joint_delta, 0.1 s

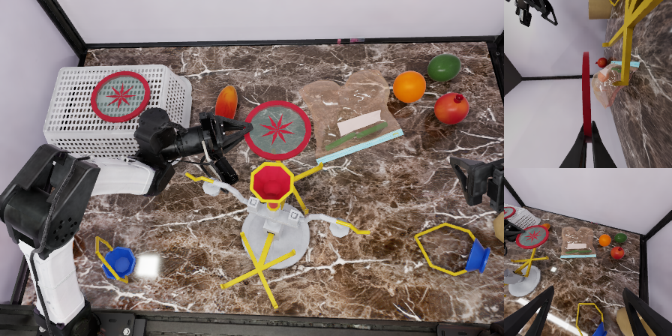R joints 21 51 62 -46 -1 -1, 269 -310 293, 77 27 -58, 33 -94 0, 94. L joints -25 120 56 62 50 92, 398 74 146, 27 -96 -3, -1 2 -100, 7. Camera -6 -5 850, 41 8 -91, 4 -100 -7

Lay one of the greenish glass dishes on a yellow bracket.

R500500500500500500501 L460504483515630499493
